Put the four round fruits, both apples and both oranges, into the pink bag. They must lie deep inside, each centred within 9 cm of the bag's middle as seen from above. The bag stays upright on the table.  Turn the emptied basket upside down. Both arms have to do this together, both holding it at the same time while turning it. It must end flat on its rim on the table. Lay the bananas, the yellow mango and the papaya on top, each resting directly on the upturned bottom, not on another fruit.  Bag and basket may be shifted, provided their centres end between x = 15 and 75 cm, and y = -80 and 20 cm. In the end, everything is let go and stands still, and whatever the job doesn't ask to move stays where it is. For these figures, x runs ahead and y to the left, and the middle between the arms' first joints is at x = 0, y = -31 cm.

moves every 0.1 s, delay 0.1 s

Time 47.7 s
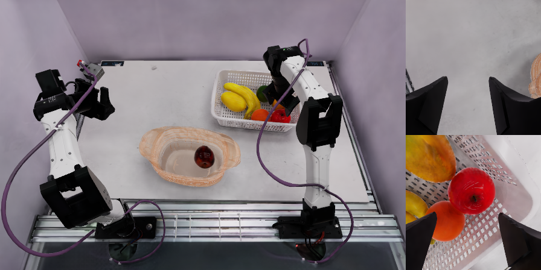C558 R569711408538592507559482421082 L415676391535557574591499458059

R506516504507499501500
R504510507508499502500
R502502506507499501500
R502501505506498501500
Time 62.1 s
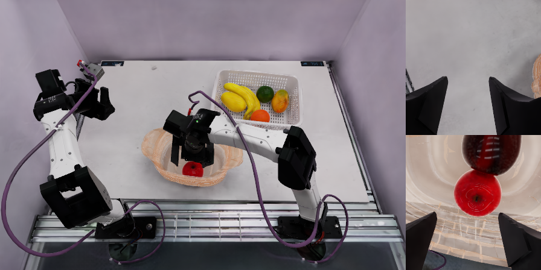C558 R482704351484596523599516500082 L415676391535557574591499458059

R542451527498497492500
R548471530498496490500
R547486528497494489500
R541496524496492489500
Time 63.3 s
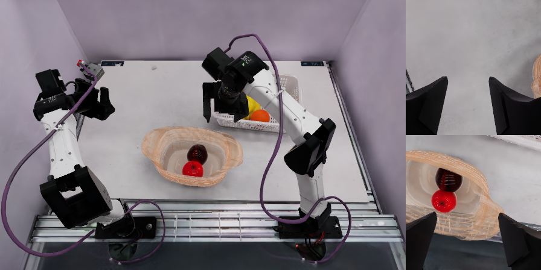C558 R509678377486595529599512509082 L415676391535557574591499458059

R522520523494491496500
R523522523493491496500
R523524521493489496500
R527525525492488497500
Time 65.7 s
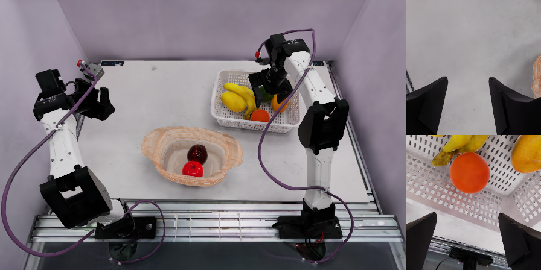C558 R553698408486597517595508530082 L415676391535557574591499458059

R501523503497498503500
R500522502497498503500
R500519502497498503500
R499516501497498502500
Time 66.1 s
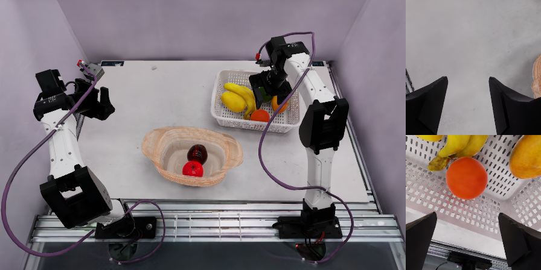C558 R554702409485597518595509530082 L415676391535557574591499458059

R499513500497498502500
R499513499497498502500
R499513499496499502500
R499513499496499502500
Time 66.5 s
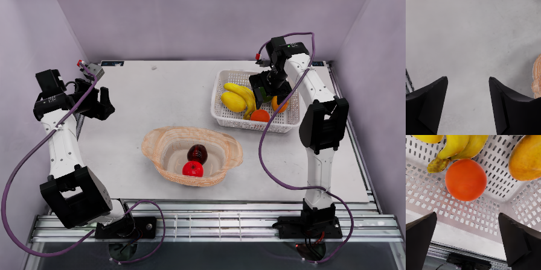C558 R554702409485597518595509530082 L415676391535557574591499458059

R499512498496499502500
R500512498496499501500
R500512499497499501500
R499509500
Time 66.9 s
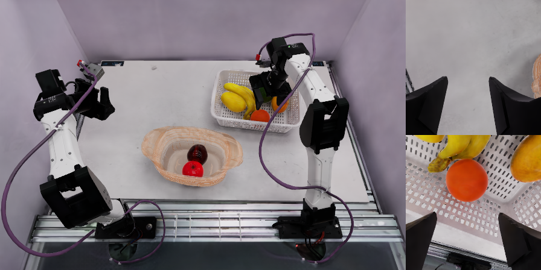C558 R553703409483597517594511531082 L415676391535557574591499458059

R499505500
hold
hold
R500498500
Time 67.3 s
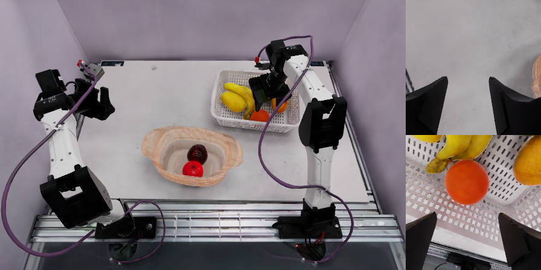C558 R553706409483597514594512531082 L415676391535557574591499458059

R500498500
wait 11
R497512501
R494526501
R492534501
R492531504
R490523509505501501500
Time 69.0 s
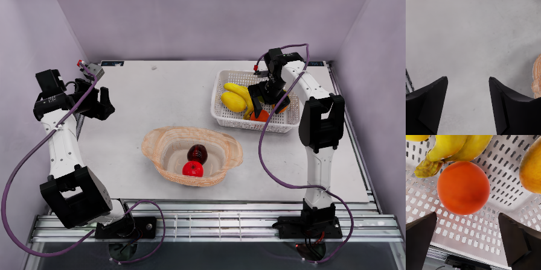C558 R554715407484598510594512531082 L415676391535557574591499458059

R489519509505501501500
R490511508505501501500
R492511507504500500500
R494511507504501499500
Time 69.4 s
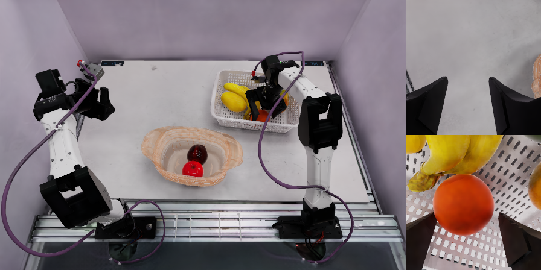C558 R552721407482598512594513531082 L415676391535557574591499458059

R495509505503501499500
R495510503
R495509502
R495509502
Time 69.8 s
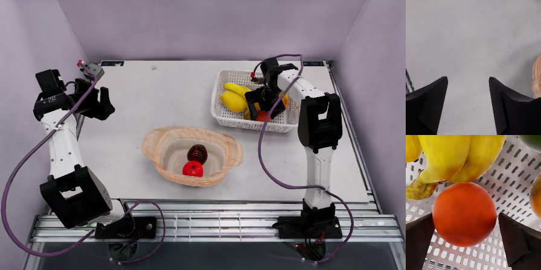C558 R552724408482597514594513531082 L415676391535557574591499458059

R496503502
R496497502
R496496502
R496496501
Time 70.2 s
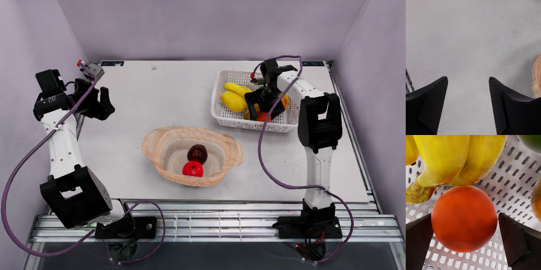C558 R552725408482597514594513531082 L415676391535557574591499458059

R496496502
R496496501
R496496501
R496496502
R497496502
R498497502
hold
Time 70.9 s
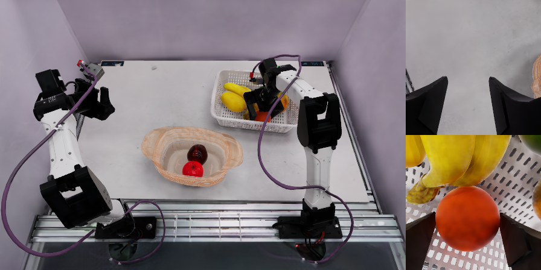C558 R550724409483597515594512531082 L415676391535557574591499458059

hold
hold
hold
R500501500500499500465
